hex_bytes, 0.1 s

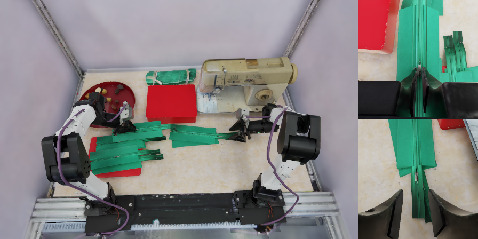R 220 897 460, -91 41 13, 15 2 99, 41. L -218 831 457, 83 55 12, 11 6 -99, 8. Camera 954, -2 86 51, 100 2 0

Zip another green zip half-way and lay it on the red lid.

80080480480080080086077E803793820806805FFF
